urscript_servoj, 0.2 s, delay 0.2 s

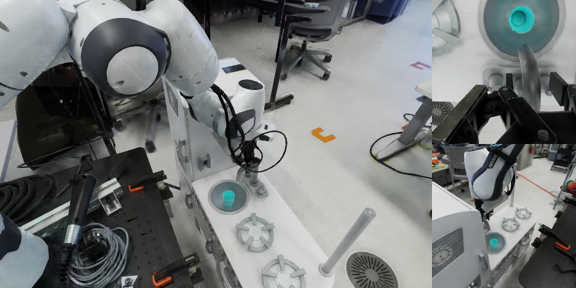R joints 12 62 5 -88 -11 151 17, 647 187 154, 2 0 -100, -11 99 0, 46. Camera 320 -346 865, 27 67 -70, 93 -37 0
servoj([0.2013, 1.0904, 0.0790, -1.5351, -0.1925, 2.6345, 0.2950])
rq_move(123)

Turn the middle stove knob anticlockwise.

servoj([0.1933, 1.0581, 0.0843, -1.5579, -0.1880, 2.6274, 0.2822])
rq_move(122)
